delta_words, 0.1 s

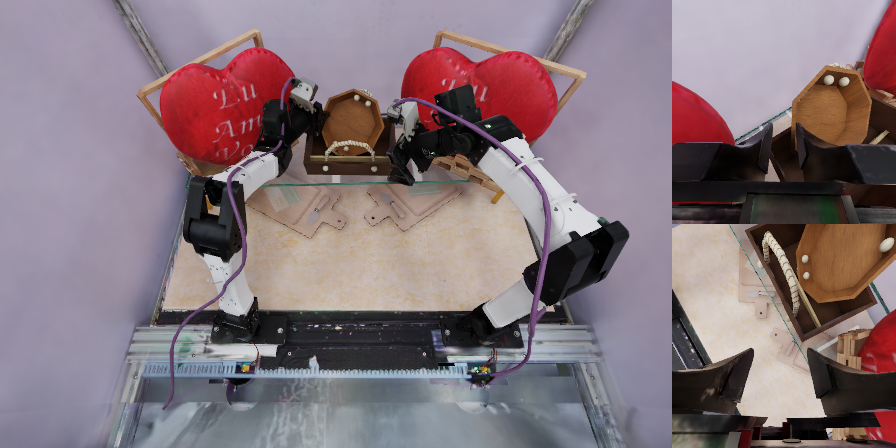R 133 584 486, -65 65 39, 50 -2 87, 83. L -66 600 702, 56 3 83, 82 8 -56, 35. Camera 863, -3 88 48, 100 4 0

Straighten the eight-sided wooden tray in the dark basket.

R left 1 down 2 near 5 tipnear 1 tipleft 1 open 1 L right 9 down 7 cw 1 close 1
